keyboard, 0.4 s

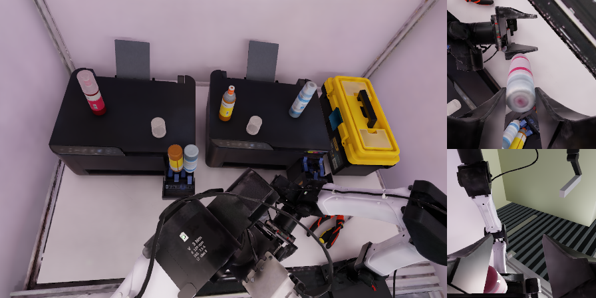R 194 672 89, -59 27 -76, 77 -11 -63, 64. L 122 503 91, 59 80 -5, -59 40 -70, 33. Camera 821, 13 86 50, 99 -15 0

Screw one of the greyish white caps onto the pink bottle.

R> d6 r11 s12 i12 q2 j9 x1 L> a17 f45 w40 k7 q8 j5 x33
